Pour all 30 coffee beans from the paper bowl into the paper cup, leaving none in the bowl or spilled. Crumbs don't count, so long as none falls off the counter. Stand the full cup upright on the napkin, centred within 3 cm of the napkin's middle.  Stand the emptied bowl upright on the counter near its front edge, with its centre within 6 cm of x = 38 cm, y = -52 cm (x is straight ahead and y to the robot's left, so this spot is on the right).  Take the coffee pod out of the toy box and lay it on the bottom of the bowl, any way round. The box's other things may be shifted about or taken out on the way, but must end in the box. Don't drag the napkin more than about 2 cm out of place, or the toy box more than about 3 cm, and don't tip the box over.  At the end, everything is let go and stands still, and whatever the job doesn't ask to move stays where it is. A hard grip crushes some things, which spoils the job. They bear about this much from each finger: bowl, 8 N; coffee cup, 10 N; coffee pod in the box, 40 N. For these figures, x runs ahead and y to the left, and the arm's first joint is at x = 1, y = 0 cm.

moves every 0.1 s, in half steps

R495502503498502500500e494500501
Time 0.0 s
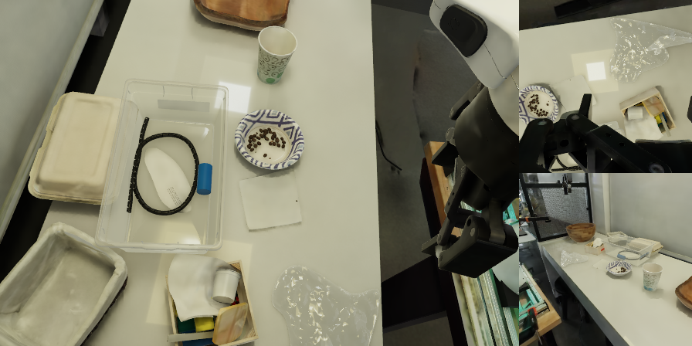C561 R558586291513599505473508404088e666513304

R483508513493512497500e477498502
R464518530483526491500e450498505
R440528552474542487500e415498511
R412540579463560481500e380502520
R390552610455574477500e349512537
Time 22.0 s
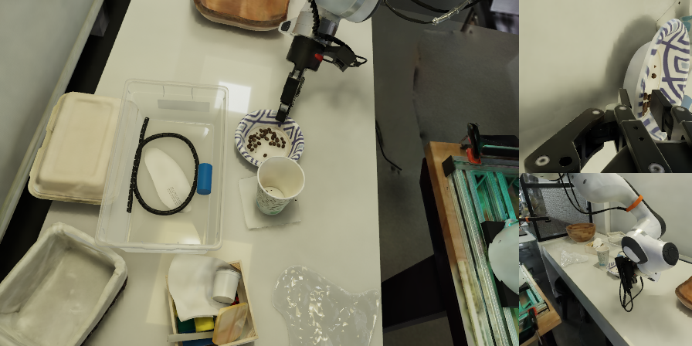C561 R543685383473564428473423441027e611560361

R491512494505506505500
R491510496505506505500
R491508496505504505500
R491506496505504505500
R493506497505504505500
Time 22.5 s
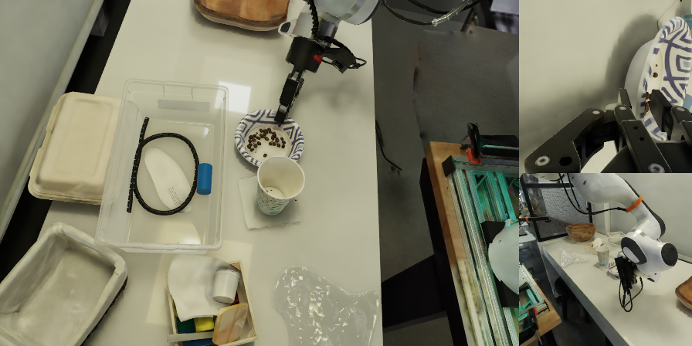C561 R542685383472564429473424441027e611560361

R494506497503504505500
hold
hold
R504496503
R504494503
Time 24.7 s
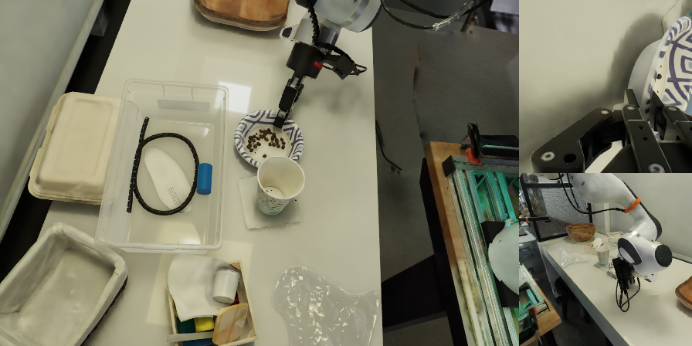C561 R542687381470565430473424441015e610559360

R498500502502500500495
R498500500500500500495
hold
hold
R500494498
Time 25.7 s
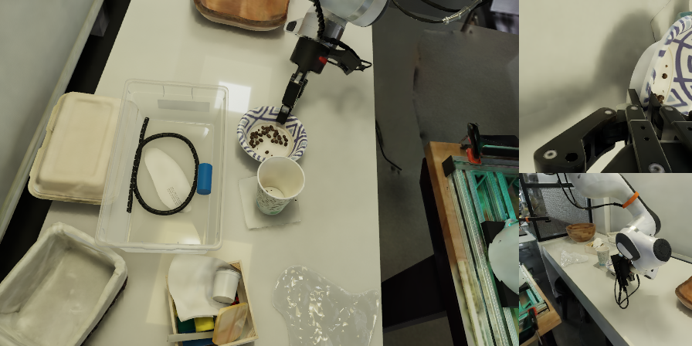C561 R544682381468566432472425440011e613553358

R554416496503508496500
R561410489503510496500
R565412478501510496500
R567414468501510496500
R562424463501510496500
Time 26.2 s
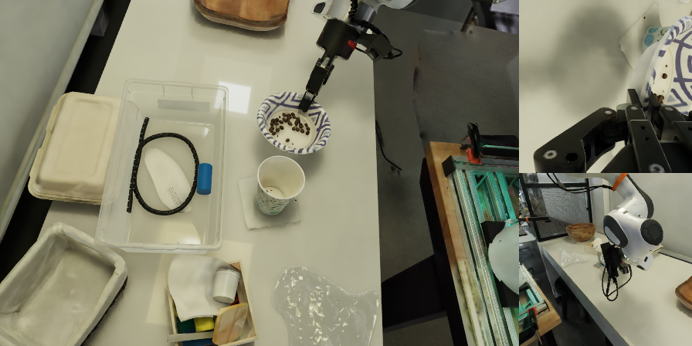C561 R553667379465567435469426440011e620540351

R556436462501510496500
R545452468501508496500
R533464476501508494500
R521478488501506494500
R511488496501504496500
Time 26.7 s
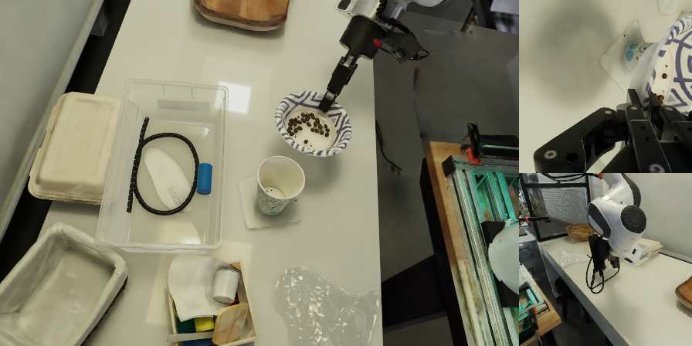C561 R560660374463568436467426441011e627531345

R504494501
R501498504
R499498506
R497496506
R497496506
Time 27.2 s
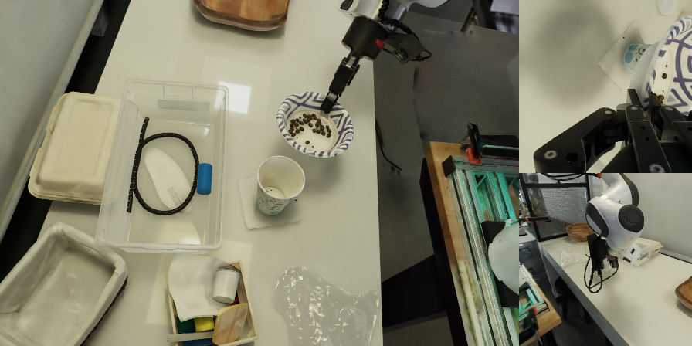C561 R561659374463568437466427441011e628530344

R497496506
R497498506
R499500504
hold
hold
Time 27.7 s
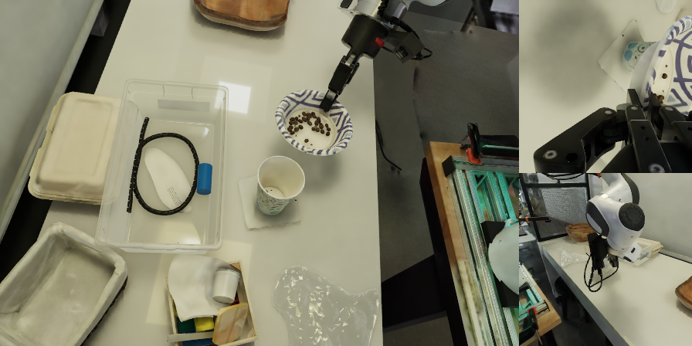C561 R560659374462568437465427442011e628530343

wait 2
R497492493507498493500
R494482487516498489500
R486464475528498483500
R485446461537498478500
R487434451543498475500
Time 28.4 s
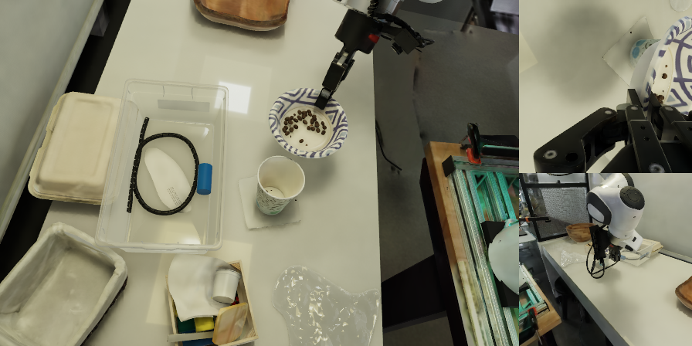C561 R557656373471579446459439432011e629526337

R490428445545498476500
R496434446543500475500
R501444451543500477500
R504456458539502479500
R505466464538502481500
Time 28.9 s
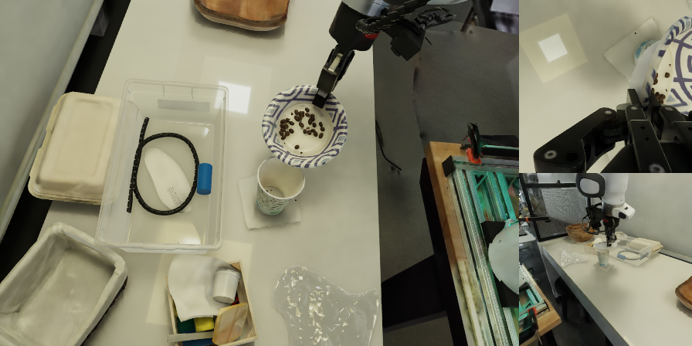C561 R553644366485594470453467418011e638518322

R506474469536502482500
R505476472534500482500
R503478472534500482500
R501480472534500480500
R497480471534500480500
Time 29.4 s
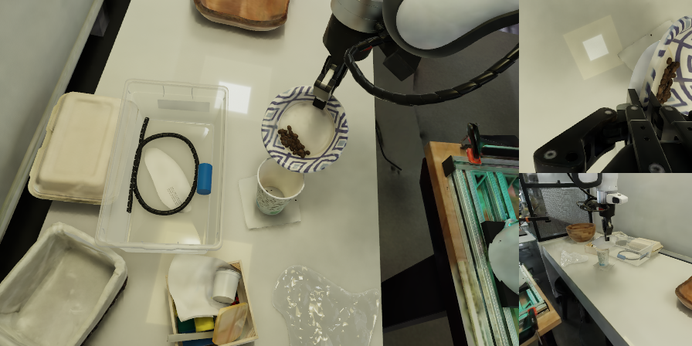C561 R551639362498600493450493414011e642516316

R496482469534500480500
R496482469534500480500
R498482469534500480500
R498482469533500478500
R495480471533500476500
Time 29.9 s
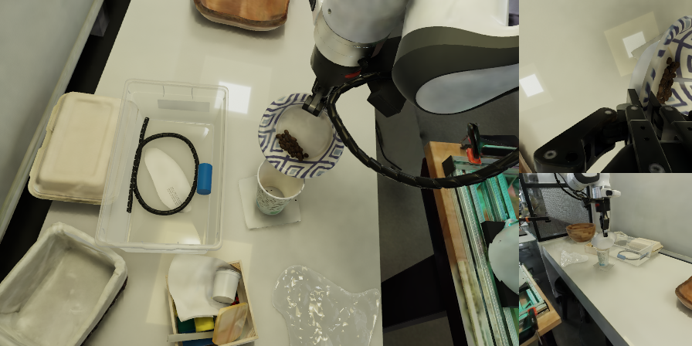C561 R549636356508598516450518415011e642515313

R493480470533500476500
R489482472533500476500
R487488473531500475500
R484494475529502477500
R486498479524502478500
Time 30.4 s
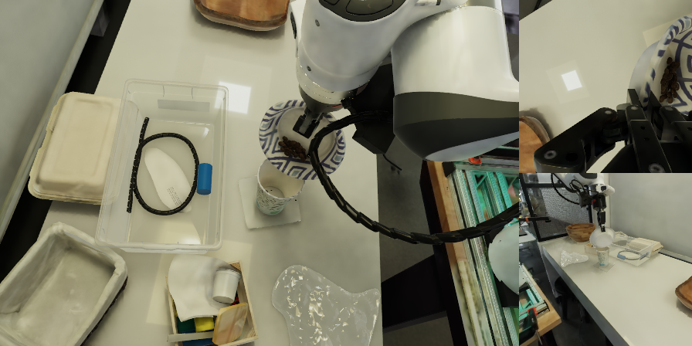C561 R547632350519591536453540421011e639516311

R487502481522500480500
R489502484520500481500
R488502486517500483500
R491502484515500483500
R491502484515500483500
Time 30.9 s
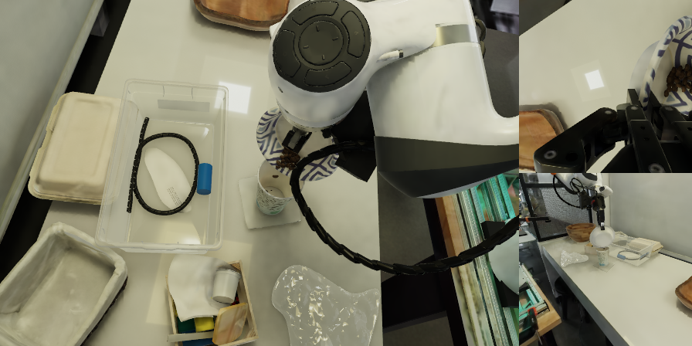C561 R544631347526585546456553427011e633518311

R491502484515500483500
R491504484515500483500
R491504484515500484500
R491506484515500484500
R493506484515500484500
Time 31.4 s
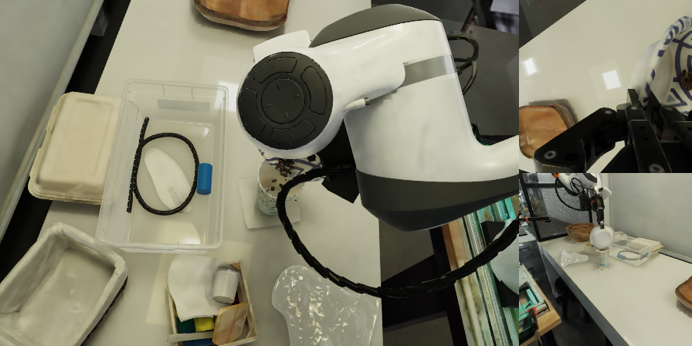C561 R542630344530578554459562433011e627520310

R493506482513500484500
R493506482513500484500
R493506482513500484500
R491506482515500483500
R491508480515500483500
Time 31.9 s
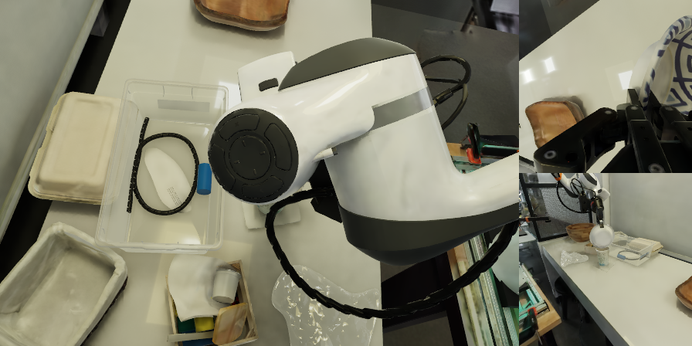C561 R541629342534572560462569438011e623522309

R490510478517502483500
R490510478517502483500
R490510478515502483500
R490510480515500483500
R491510482513500484500
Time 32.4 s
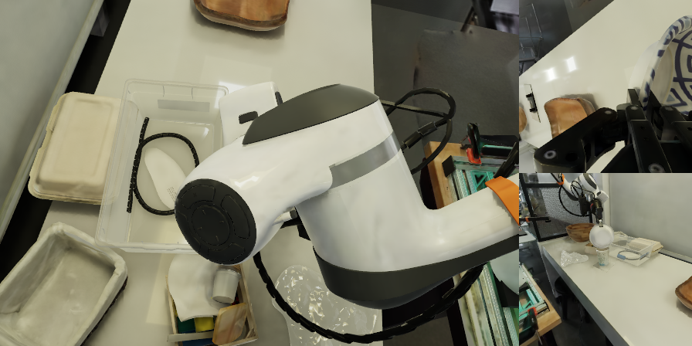C561 R539629338538562568467578447011e615527307

R493510484511500484500
R493510482511502484500
R495510485509502485500
R496510487508502487500
R499510492504500489500
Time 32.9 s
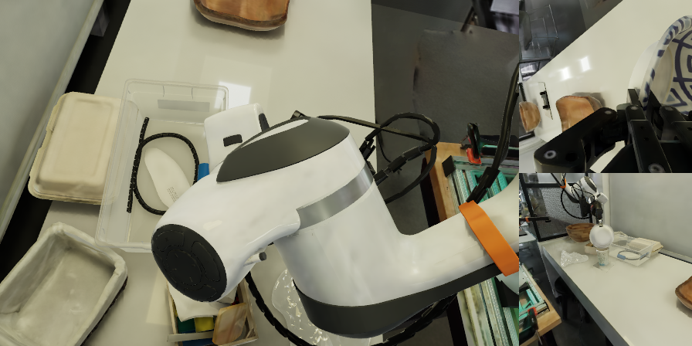C561 R537629336541556572470583453011e610530305

R503508494502500490500
R505508497500500490500
R505506497500500490500
R505506497499500492500
R501506496499500494500
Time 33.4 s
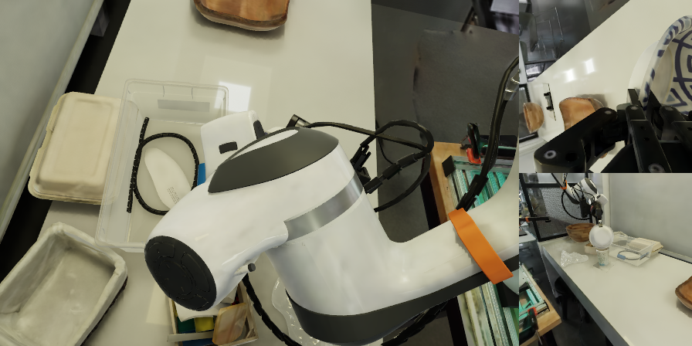C561 R538630336543554572472584454011e608532305

R500504500
hold
hold
hold
hold
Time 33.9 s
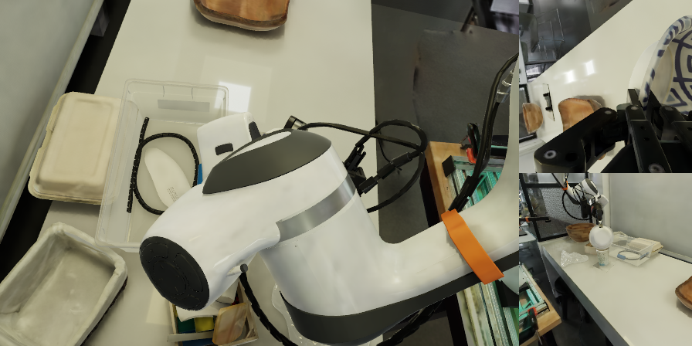C561 R537630336544553572473584454011e608532306

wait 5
R510490512493500505500
R518482526484500509500
R532476549472498517500
R547476566463498524500
R549480552468500520500
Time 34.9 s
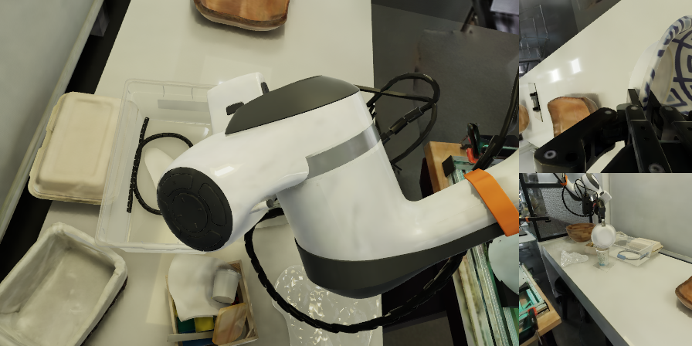C561 R538627344540563567469578446011e614527309

R559488554468502520500
R562498552468500520500
R561508554465500522500
R566512563465500522500
R567514567463502524500
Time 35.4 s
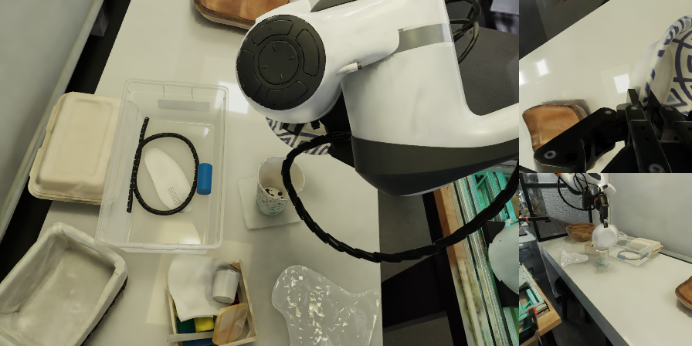C561 R547626357533577555462564433011e630519312

R567514567463502524500
R551512544472502519500
R547514543472502521500
R541522544469502523500
R541526552467502524500
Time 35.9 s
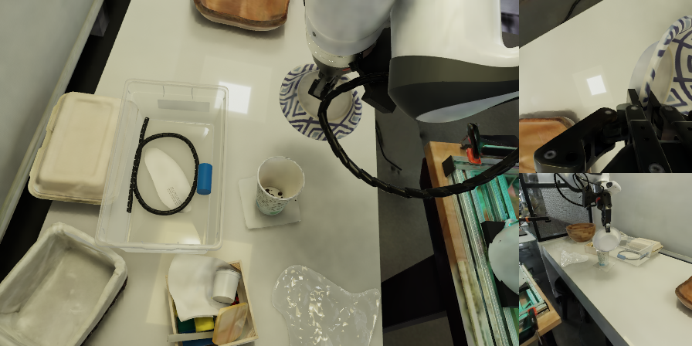C561 R555628368527587542457550425011e639516313

R541532565467504526500
R536538568466506528500
R529540560469506527500
R524546559468508529500
R517552560468508529500
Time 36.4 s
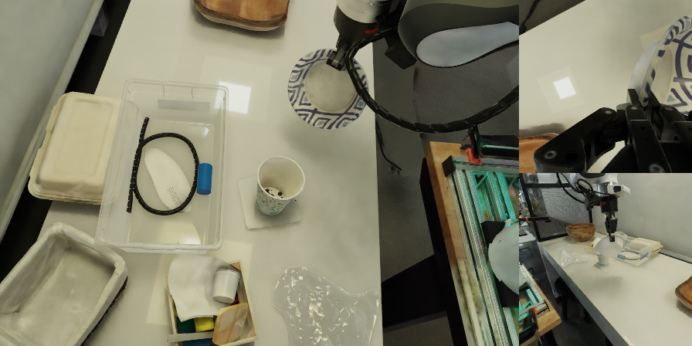C561 R562635383515596522450526417011e643516317

R509554559469508527500
R508560565469508527500
R505562570471510527500
R501558571473510527500
R501556580473510527500
